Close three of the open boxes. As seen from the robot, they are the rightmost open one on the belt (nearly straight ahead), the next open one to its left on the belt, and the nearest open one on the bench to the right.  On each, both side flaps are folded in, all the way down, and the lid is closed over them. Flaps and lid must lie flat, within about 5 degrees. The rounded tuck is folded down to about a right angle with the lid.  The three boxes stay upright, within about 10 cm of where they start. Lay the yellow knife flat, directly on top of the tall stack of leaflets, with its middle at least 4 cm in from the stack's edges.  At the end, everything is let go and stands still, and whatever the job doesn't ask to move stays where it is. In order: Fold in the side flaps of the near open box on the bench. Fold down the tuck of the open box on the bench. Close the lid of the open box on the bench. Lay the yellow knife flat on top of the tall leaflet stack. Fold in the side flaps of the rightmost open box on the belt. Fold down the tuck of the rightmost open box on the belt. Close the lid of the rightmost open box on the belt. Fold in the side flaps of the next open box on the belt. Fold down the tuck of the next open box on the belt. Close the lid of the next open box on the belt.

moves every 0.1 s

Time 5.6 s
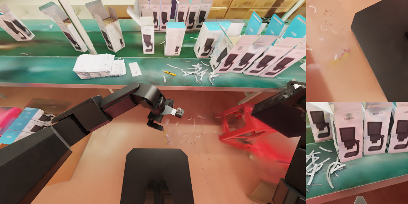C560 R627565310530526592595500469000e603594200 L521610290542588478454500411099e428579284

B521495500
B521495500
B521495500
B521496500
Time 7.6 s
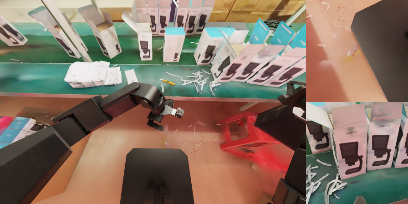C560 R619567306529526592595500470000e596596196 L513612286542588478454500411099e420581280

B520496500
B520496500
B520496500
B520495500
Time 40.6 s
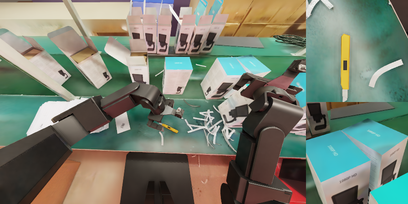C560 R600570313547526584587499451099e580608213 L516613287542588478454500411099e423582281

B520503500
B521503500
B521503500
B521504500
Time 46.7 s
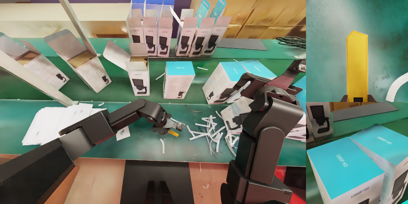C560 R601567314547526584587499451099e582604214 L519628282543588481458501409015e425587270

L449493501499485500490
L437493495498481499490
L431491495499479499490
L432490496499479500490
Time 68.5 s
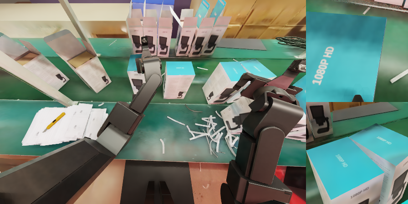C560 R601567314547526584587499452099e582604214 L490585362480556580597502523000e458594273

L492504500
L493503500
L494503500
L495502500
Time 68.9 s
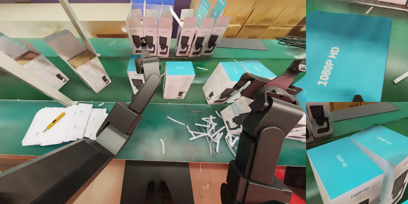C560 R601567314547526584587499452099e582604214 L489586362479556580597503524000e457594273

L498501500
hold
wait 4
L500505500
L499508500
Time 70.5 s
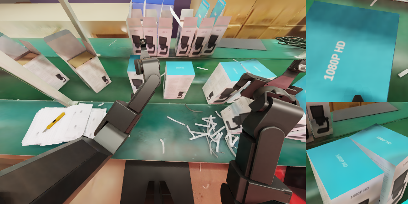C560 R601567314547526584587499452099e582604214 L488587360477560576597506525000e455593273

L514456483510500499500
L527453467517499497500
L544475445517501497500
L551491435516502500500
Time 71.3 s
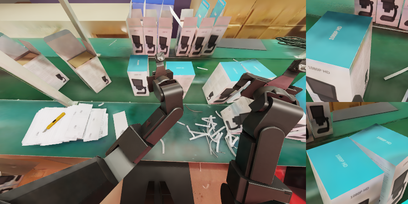C560 R601567314547526584587499452099e582604214 L502577335470534589595502531000e467602256

L505490499502501498500
L505490499502501498500
L505491499502501498500
L504491499502501497500
L504491499
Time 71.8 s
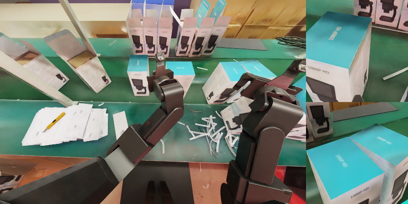C560 R601567314547526584587499452099e582604214 L502577335470534589595502531000e467602256

L503493499
L502496500
L501498500
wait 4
L487498499
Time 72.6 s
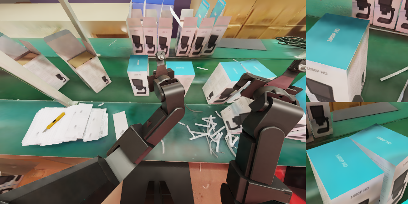C560 R601567314547526584587499452099e582604214 L503575334471534590595500530000e468602256

L474497498
L447495497502499502500
L429497497502498502500
L418495496503497502500e435502481
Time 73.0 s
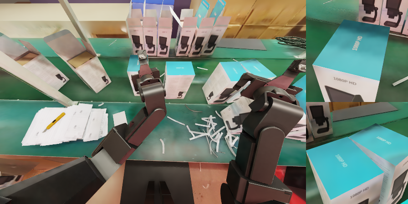C560 R601567314547526584587499452099e582604214 L486573334474532591596499527000e451602255

L421493494503498502500e439499475
L423494491502497500500
L422492492503497502500
L421491493503497503500
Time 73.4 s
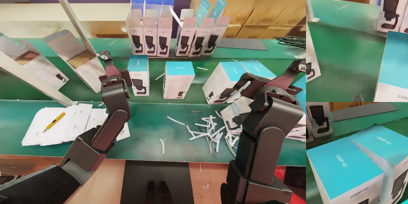C560 R601567314547526584587499452099e582604214 L462572333475531592596498527000e429600248

L422492492502497503500
L423491492503497503500
L423490492503497504500e442468461
L423491491502497504500e449466456
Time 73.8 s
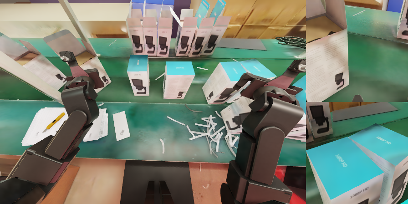C560 R601567314547526584587499452099e582604214 L432571332475528593596497526000e402587235

L422490491502497503500
L421489492502497505500
L420489492502497505500
L432495494500496504500
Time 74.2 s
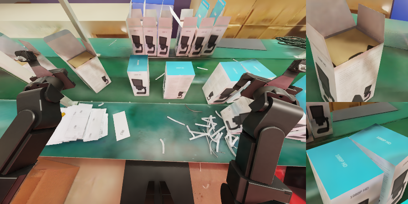C560 R601567314547526584587499452099e582604214 L410567330478524594597496524000e387574221

L442498495499495504500e489482476
L468499498500497502500e497493488
L479500498499496502500
L491502499
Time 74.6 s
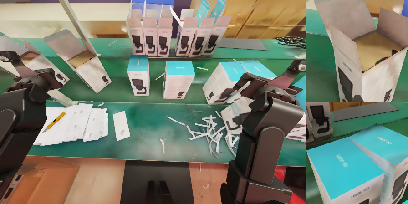C560 R601567314547526584587499452099e582604214 L398566329475523594596499526000e385570215

L492501499
L492500499
L492500500
L493500500
L494500499
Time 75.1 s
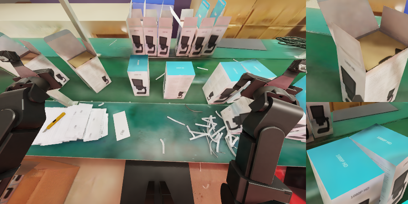C560 R601567314547526584587499452099e582604214 L397567329474524593596500527000e384570215

L497499499
hold
hold
hold
L494503513497501499500
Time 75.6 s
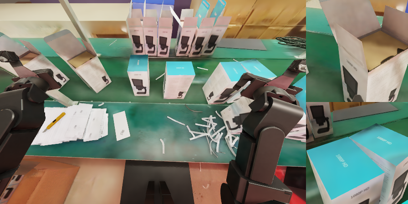C560 R601567314547526584587499452099e582604214 L396567329473525593596500527000e384569216

L487507525493503498500
L475509547488504497500
L470514559484506497500
L462517565483506497500
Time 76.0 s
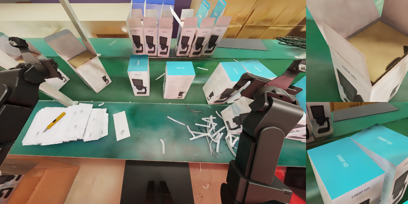C560 R601567314547526584587499452099e582604214 L389571348485543589599500517000e380563231

L459520563482504497500
L481521552484500497500
L505519542487498496500
L528526534489501497500
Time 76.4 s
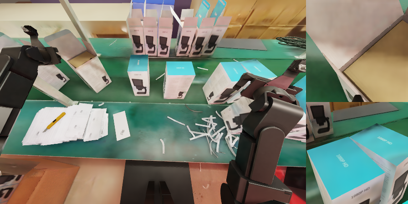C560 R601567314547526584587499452099e582604214 L383578366486561578599501516000e381558251

L531533530490502497500
L519537518492501498500
L510538511494501499500
L506526505496501499500
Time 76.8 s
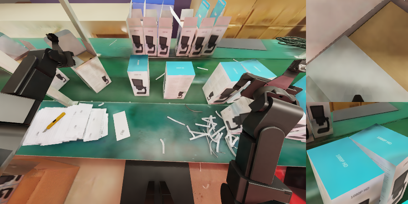C560 R601567314547526584587499452099e582604214 L388588372488567573599500515000e386561259

L500500500500500500500
L500500500 B500500500
L504500500
L506502500
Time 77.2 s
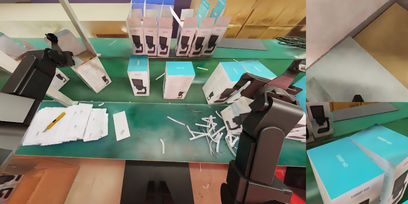C560 R601567314547526584587499452099e582604214 L387588372488567573599500516000e386560260

L506502500
L511493503498502500500
L516483506496503499500
L525468518497503499500
L533455531499504499500
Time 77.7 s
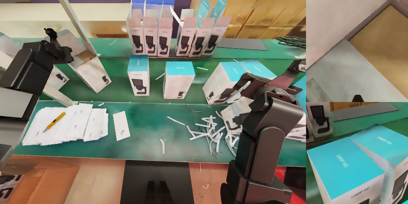C560 R601567314547526584587499452099e582604214 L389582373489573568599500516000e387558264

L537455538500504499500
L535465537499502500500
L533478538496501500500
L535481543496502499500
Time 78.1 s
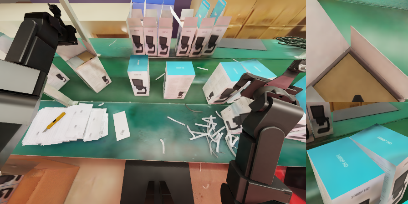C560 R601567314547526584587499452099e582604214 L401569387490574566599500514000e395552280

L539493548497501499500
L540506550497501499500
L530527532496501499500
L515537515497500500500
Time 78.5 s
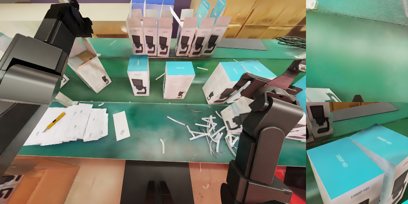C560 R601567314547526584587499452099e582604214 L413570402493576565599498513000e408546294

L491528486
L478520466497500502500
L474509463
L477508467
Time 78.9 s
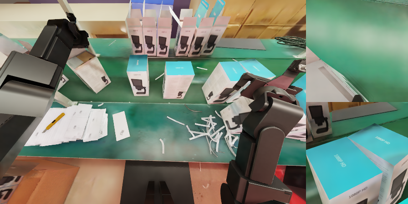C560 R601567314547526584587499452099e582604214 L403580391490578562599501514000e401553285

L491514479503501500500
L501517488506502500500
L505519493505502500500
L504517495504502500500
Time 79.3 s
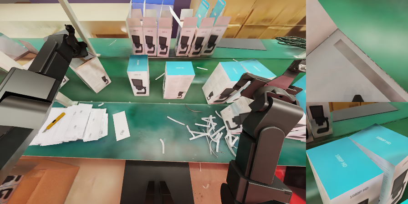C560 R601567314547526584587499452099e582604214 L400588386490574567599501514000e397559277

L504511498503502500500e503512494
L504512498e504511495
L505511498
L508510499
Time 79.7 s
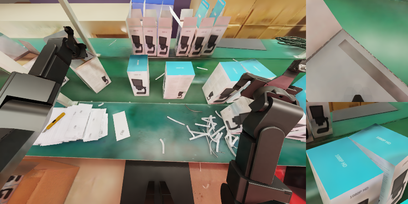C560 R601567314547526584587499452099e582604214 L399589386490571569599501513000e396561274

L505489490503499499514
L501468480507497499510
L499460468511497500528
L494455463514495500519
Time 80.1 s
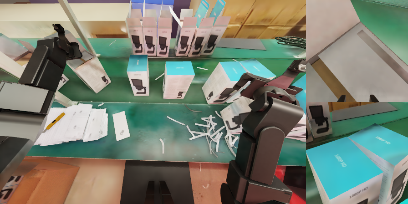C560 R601567314547526584587499452099e582604214 L395581377485566573598498522023e393564267

L500470466514496499532
L508484475513497499522
L511491487507499499512
L511493497503501499500
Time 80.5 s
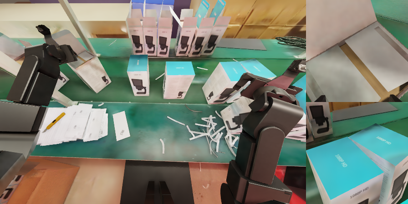C560 R601567314547526584587499452099e582604214 L394576367481558580596494527050e390568256

L508493502
L507494502
L508494502
L508494502
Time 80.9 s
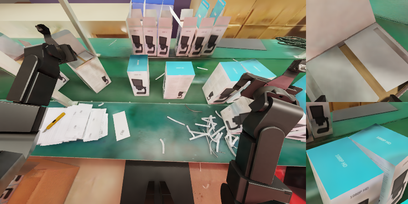C560 R601567314547526584587499452099e582604214 L394576367481557580596494527050e390568256

L507496502
L505497502
L503498501
L501497501
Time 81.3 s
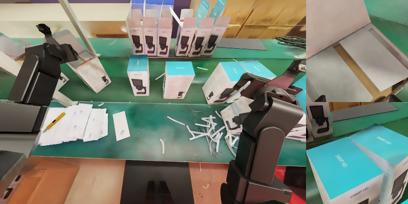C560 R601567314547526584587499452099e582604214 L396576368482557580596493526050e390568256

L501498501
L500498501
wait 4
L493499498505501501510
L486498497510502502510
L473505489514503502526
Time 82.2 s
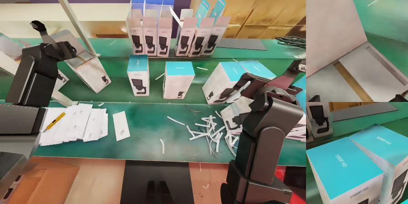C560 R601567314547526584587499452099e582604214 L394571369485544589597491521063e390570253

L464509484518504503522
L463513492519499504532
L471518504518495504521
L478521513512497503511
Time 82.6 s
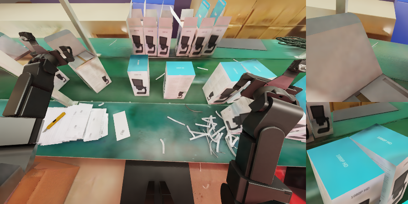C560 R601567314547526584587499452099e582604214 L385570369485512598598491516099e389573246

L477524515506499500500
L465515517502497500500
L462510518498497500500
L463510519497498501500
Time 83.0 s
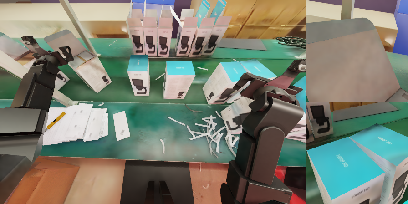C560 R601567314547526584587499452099e582604214 L377573376485506599598488516099e391572251

L460511519496498501500
L468513525496498501500
L478512530496497501500
L496512525496500500500
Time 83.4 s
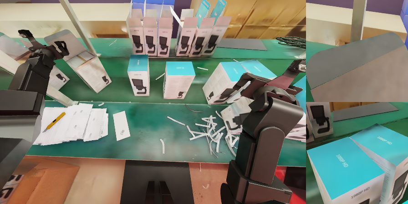C560 R601567314547526584587499452099e582604214 L367571388484505599598490516099e391564264

L513513518496503499500
L522501497497507494500
L525487481498510489500
L532471472501507488500
